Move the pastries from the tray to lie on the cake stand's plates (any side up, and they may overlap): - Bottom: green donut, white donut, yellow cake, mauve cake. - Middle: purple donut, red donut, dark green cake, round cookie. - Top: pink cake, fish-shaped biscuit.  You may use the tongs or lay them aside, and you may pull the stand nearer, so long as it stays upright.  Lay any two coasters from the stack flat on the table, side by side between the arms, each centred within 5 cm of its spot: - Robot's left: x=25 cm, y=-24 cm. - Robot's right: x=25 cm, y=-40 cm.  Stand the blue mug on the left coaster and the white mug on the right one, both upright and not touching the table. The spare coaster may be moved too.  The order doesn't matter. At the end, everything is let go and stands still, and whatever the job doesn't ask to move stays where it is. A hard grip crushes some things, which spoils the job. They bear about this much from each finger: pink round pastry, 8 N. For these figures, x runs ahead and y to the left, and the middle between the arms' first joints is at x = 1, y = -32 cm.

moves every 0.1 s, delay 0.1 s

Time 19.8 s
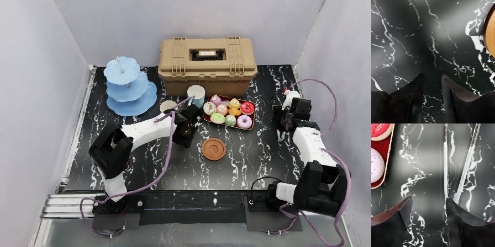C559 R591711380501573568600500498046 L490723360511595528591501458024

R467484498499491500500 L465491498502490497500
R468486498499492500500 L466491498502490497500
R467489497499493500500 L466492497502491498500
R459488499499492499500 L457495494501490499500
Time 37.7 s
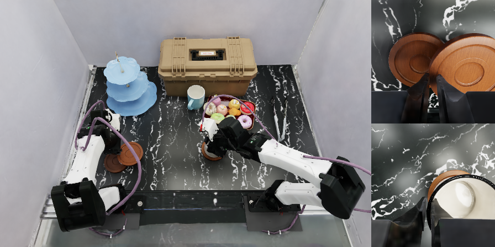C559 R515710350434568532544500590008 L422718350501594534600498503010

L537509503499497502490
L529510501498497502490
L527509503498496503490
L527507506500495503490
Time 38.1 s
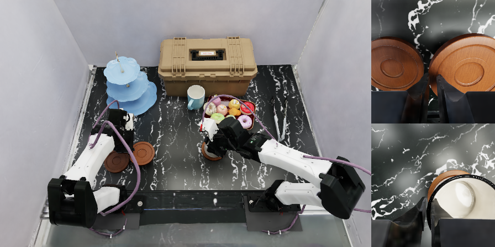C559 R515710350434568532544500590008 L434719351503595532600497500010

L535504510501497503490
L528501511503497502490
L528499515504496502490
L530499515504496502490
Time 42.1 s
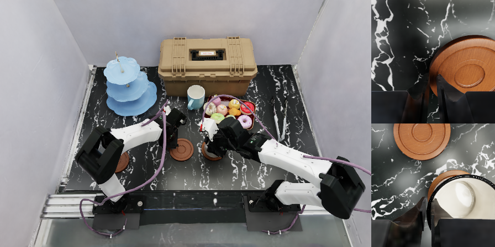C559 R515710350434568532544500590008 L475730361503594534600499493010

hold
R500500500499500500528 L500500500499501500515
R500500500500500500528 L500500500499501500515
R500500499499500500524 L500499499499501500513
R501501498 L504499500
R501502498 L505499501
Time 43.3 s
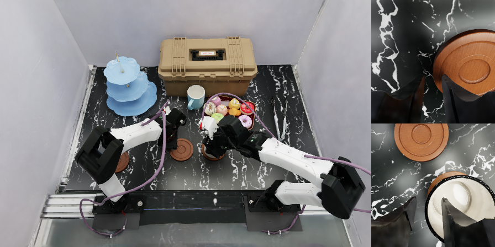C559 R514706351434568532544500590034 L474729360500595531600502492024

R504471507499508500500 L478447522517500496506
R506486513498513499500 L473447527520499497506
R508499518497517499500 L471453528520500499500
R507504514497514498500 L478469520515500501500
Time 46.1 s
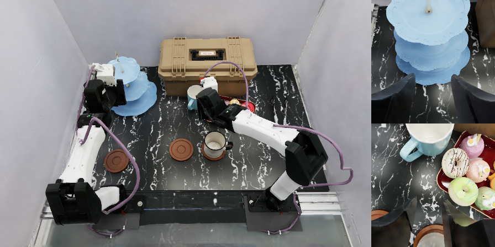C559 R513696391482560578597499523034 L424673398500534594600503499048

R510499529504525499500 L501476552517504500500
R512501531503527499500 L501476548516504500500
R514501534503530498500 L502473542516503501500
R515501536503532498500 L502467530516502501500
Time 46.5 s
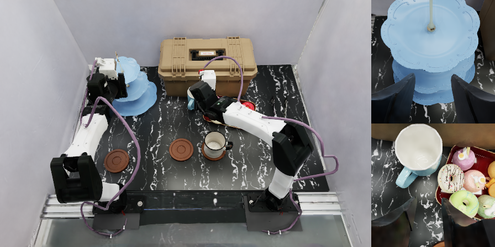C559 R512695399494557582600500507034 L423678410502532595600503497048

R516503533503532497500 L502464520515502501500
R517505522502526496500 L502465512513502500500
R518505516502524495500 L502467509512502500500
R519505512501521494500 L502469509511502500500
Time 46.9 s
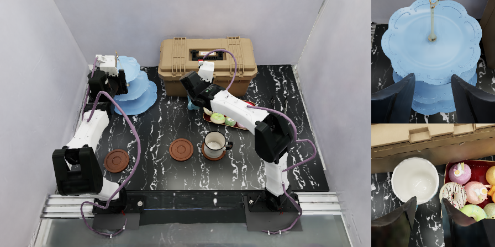C559 R511695412515555582598502481034 L423677415502529596600503497048

R517502513502520495500 L503470508511502500500
R517504510501517494500 L502472507510502500500
R517506507500516494500 L502480505507501500500
R516505502500512494500 L501489502504501500500
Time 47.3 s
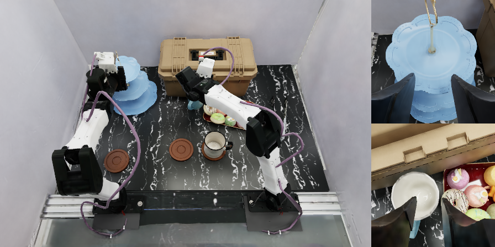C559 R511694417526554580595502468034 L424672417503522598600504496048

R515504502501511494500 L500495500
R515504502501511494500
R513503506501512494500
R513504507501512494500 L499501499
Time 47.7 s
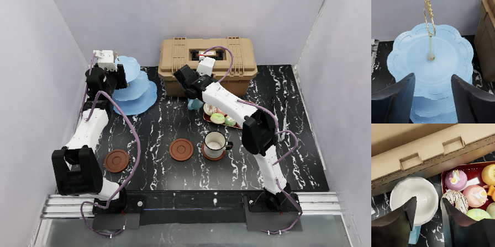C559 R512694418531554579593502462034 L424669418504519598600504495048

R514506503500510493500 L499501499
R516506498500508493500 L499501499
R515504496500507493500 L499501499
R513502497501506494500
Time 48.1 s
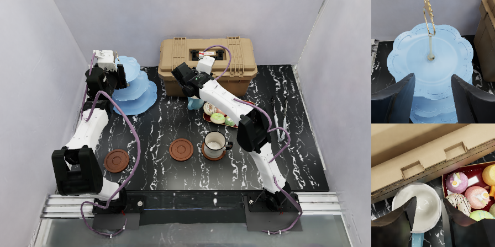C559 R512695420534554577591502458034 L424669418504519598600504495048

R513502498501505494500
R512502498501505494500 L499501499
R510502499501504495500
R508503499500504496500
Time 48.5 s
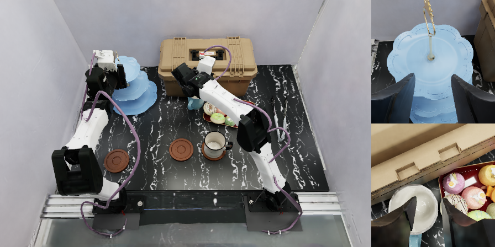C559 R514694420538552577590500456034 L424669418504519598600504495048

R505503499500502497500
R502503500
hold
hold
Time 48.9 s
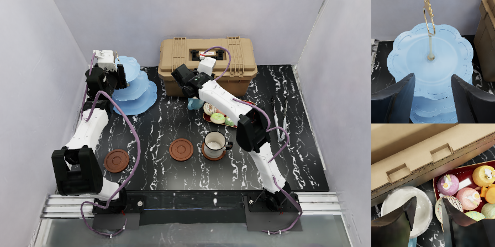C559 R515695420541551576588497453034 L424669418504519598600504495048

hold
hold
hold
hold
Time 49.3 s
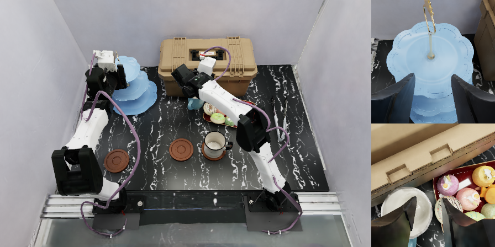C559 R515695420542551576588497453034 L424670418504520598600504495048

R499511500 L499501508
R499521499 L498502515
R499522499 L498503516
R499519500 L498509521
R496512503503500504500 L499514522
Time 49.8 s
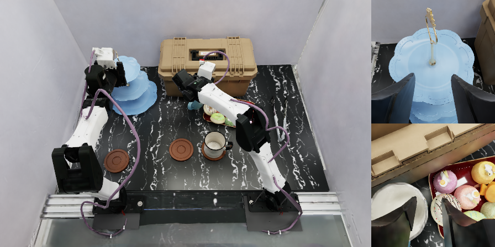C559 R516702419543552574588494453034 L424668420504518598600504495048

R496513503503500503500 L500511524
R497508502503500503500 L500508519
R497506502503500503500 L501505517
R497507502502500503500 L501503516
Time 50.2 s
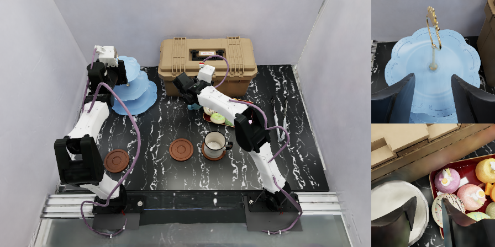C559 R516706419542551574588494453034 L423671424504521598600504495048

R497506501502500503500 L501502517
R497505501502500503500 L502504516
R498505501 L502505515
R498502501 L502505516
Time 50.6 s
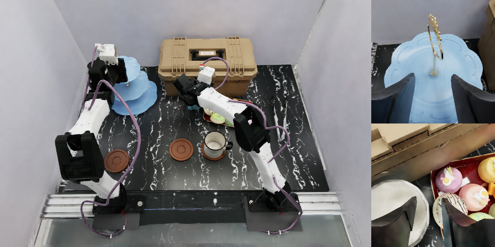C559 R516709419542551575588495453034 L423671427504521598600504495048

R498500501 L503504516
L503504513
L503505509
L503504508
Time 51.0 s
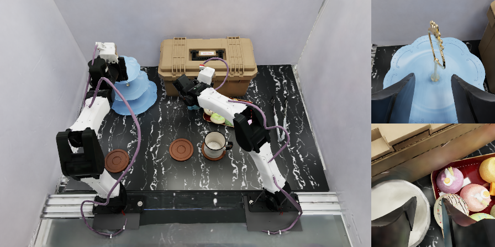C559 R516709419542551575588496453034 L423672429504521598600504495048

L503504507
L503504507
L502504506
R499498499 L502502504
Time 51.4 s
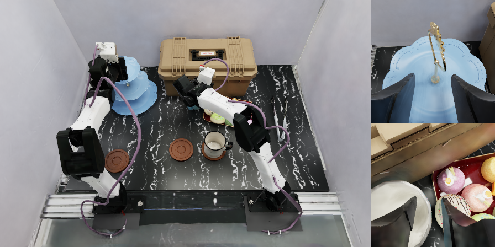C559 R516710420542551575588497453034 L423672430504520598600504495048

R499498499 L502500502
R500498499 L502498501
R500498499 L502498500
R500498499 L501500500
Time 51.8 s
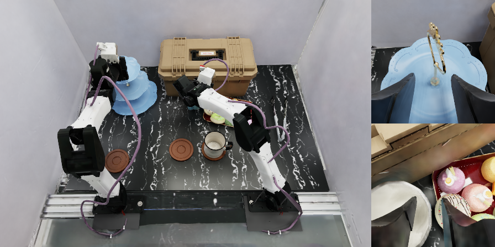C559 R516710420542551575588497453034 L423673431504519598600504495048

R499498499
R499497499
R499497499
R499497499 L500500502
R499497499 L501500505
R499497499500499500466 L501501505500500500460
R499497499500499500466 L501503503499500500460
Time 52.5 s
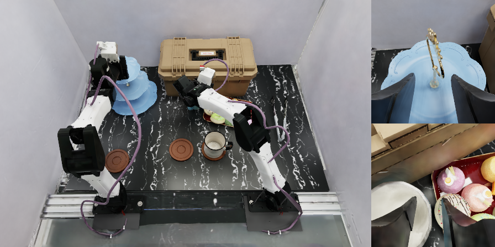C559 R516710419542551575588497453028 L423672432504518598600504495043

R500498499500499500479 L501504500499500500463
R501502499499499499490 L500502500499500500490
R500500501500500499490 L500502500
R500500501500500499490 L500502500
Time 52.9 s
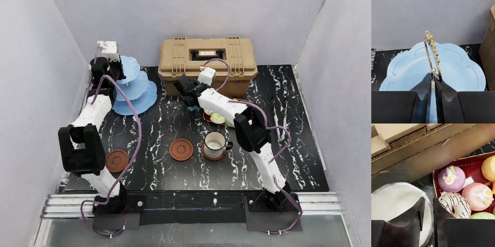C559 R516709419541551575588499453011 L423672433504519598600504495005

L500502500
R497493495 L500489500
R494486490 L500476500
R490475482 L500467499
R487464476 L500459498
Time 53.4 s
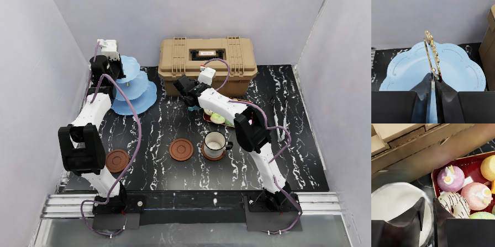C559 R516709418541552575588497453011 L423671433504522597600504495005

R486462480 L500462498504500500496
R488462488505501503490 L500464500507500500496
R494466496507503504490 L500468501509500500496
R498467500507504504490 L500468501510500500496
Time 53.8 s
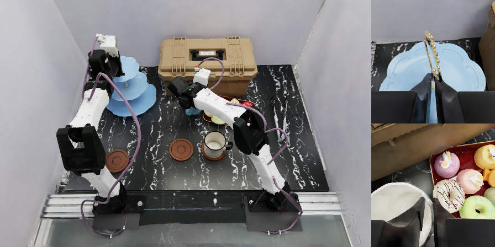C559 R512705411541555573590491457011 L423670432504528596600503495005

R498467503508504505490 L500465502511500500496
R497470505509503505490 L500465503511500500496
R498475506509503505490 L500466503511500500496
R498477506508503504490 L500467502510500500496
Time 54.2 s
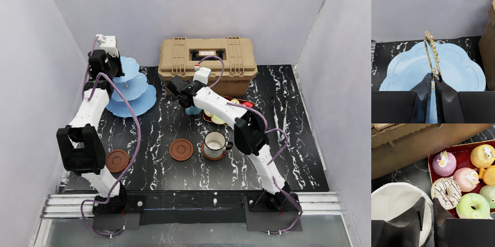C559 R512703410542555572589490456011 L423669432504528596600503495005

R499477506509503504490 L500472501509500500496
R498477506509503505490 L500477500508500500496
R498478507509503505490 L500482499506500500496
R498478506508503504490 L500486498504500500496
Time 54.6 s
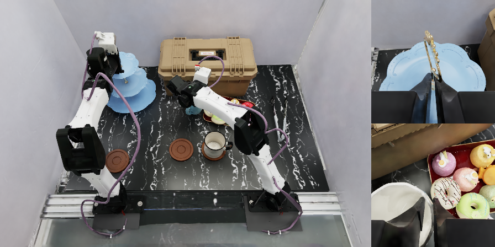C559 R512702410542555572589491456011 L423665433504523597600504495005

R499481506507502503490 L500492498
R500487505505502502490 L500498499
R501496502
R500502501 L500504500
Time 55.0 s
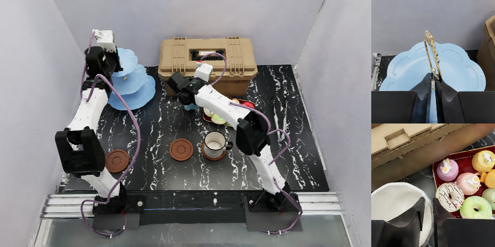C559 R512696412541552575588498453011 L423661433503519598600504496005

R500505501 L500504500
R499506500 L500504500
R499506500 L500504500
R499505500 L500504500
R499505500 L500504500
R499505500 L500504500
R499505500 L500504500
R499505500 L500504500
R495505488499495499490 L505505487
R490505475499490499490 L510505473
R487505462499485499490 L514506459
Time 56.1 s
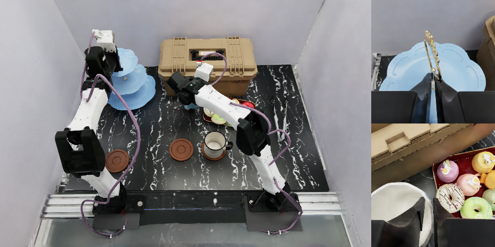C559 R512696412541551575588498453011 L423661433503519598600504496005

R483496454500481500490 L517505451
R479486455502480503490 L517504451
R481485470502484505490 L511508465
R482491471501484504490 L510516467497498500496
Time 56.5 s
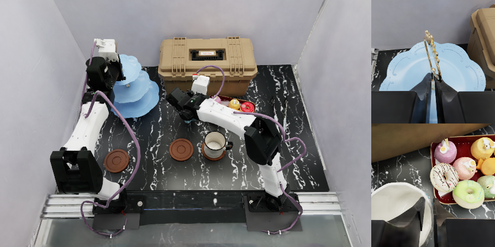C559 R509698397531550581594495467011 L429658418506516598600504494005

R482500468499483502490 L509522466495498500496
R483507459497480500490 L511527459494498501496
R483505464496482500490 L509522467495498500496
R480501463497481502490 L508521471496498500496
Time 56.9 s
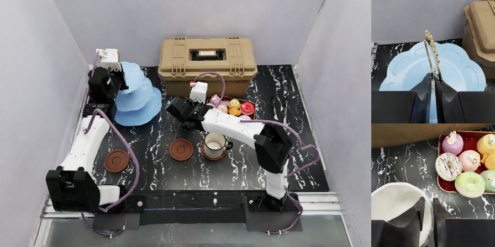C559 R506697388521549585598495479011 L433658407505516599600504494005

R480499463498481503490 L506524476496498500496
R481502457497480502490 L505532475494498501496
R479506453497478501490 L503539482494498501496
R479508456497479502490 L501539490495498501496
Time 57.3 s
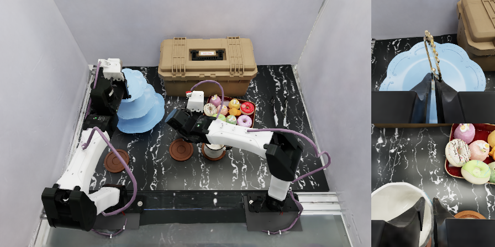C559 R502696377508549587600496493011 L436660398506515599600504493005

R482511462497481501490 L499540498495498501496
R487510475496486501490 L498532502496498501496
R490514485497490501490 L499524503
R493518491497492501490 L500518504
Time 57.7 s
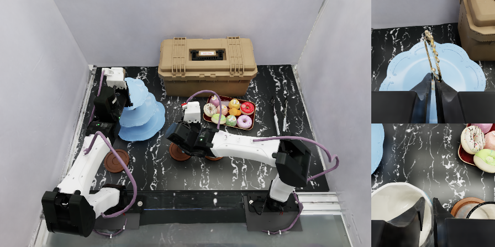C559 R498697368496549587600496506011 L436667395505519598600504494005

R495521492497493501490 L500518504
R495520492497493501490 L500520503
R493516492497493501490 L500521503
R492516493497494502490 L500519503
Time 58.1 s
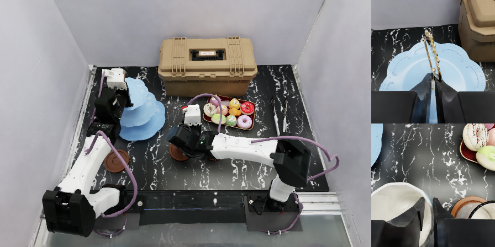C559 R498701367495549587600496508011 L436668396505518598600504494005

R492516493497494501490 L500517503
R493519493496494501490 L500516503
R494521492496494500490 L500516503
R495520492496494499490 L500517503
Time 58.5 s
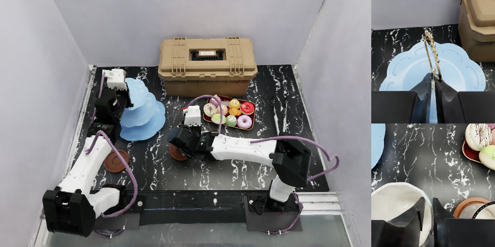C559 R498702367494548587600498508011 L436668396505518598600504494005

R495518492496494499490 L500516502
R494516493496494499490 L500513502
R494515493496494499490 L500508502
R495515493496494499490 L500503501
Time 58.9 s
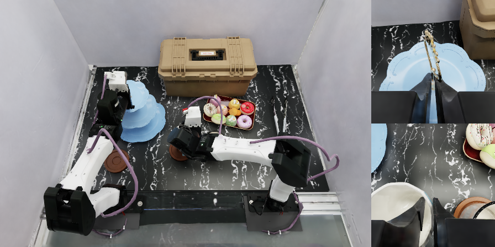C559 R498703367494548587600498508011 L436672396504519598600504495005

R495516493496494499490 L500502500
R496514493496495499490 L500502499
R496509495497496499490 L500502499
R496504498 L500502499
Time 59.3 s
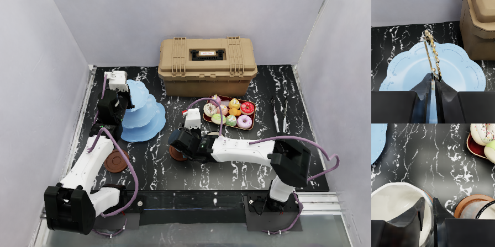C559 R497706365491550586599498512011 L436672397504519598600504495005

R498502500 L500502499
R500502500 L500502499
R501502501 L500502499
R501502501 L500502499
